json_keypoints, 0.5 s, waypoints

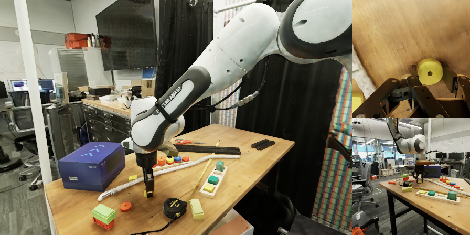R 591 181 15, 0 0 -100, -89 45 0, 35. Camera 115 474 432, 71 -66 -25, -68 -73 -3
{"arm": {"points": [591.2, 181.2, 134.9, 616.2, 168.5, 15.0, 566.7, 193.6, 14.9]}}

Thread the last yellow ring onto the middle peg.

{"arm": {"points": [596.6, 158.3, 192.1, 606.0, 153.6, 72.1, 587.7, 162.9, 72.1]}}
